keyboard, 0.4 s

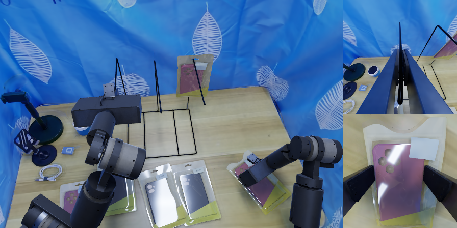R 278 852 353, -11 98 18, 84 0 54, 77. L -164 574 485, -7 49 87, 100 0 8, 4. Camera 867, 0 81 58, 100 0 0

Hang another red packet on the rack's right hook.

R> r15 s1 x7 L> x4
